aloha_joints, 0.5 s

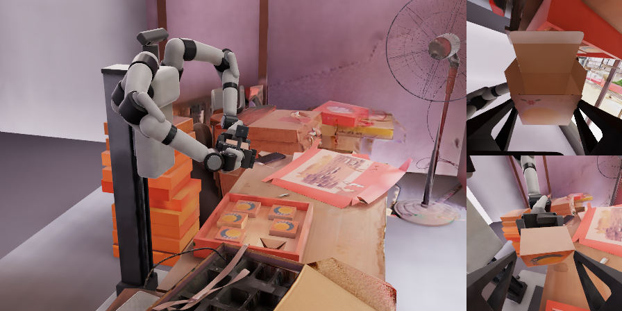R joints -54 59 -76 -94 63 -20 -75, 343 -61 221, -33 93 -14, 93 29 -23, 89. L joints -68 54 -112 -112 -115 35 7, 313 -4 190, 38 -90 -22, 87 43 -24, 80. Camera 906 -1661 824, -32 88 -34, 94 34 0
[-1.182, 0.947, -1.955, -1.947, -2.012, 0.604, 0.119, 0.89, -0.937, 1.033, -1.331, -1.646, 1.098, -0.348, -1.314, 0.99]

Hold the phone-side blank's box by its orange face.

[-1.187, 0.948, -1.953, -1.953, -2.007, 0.599, 0.115, 0.85, -0.933, 0.984, -1.320, -1.612, 1.092, -0.334, -1.324, 1.00]
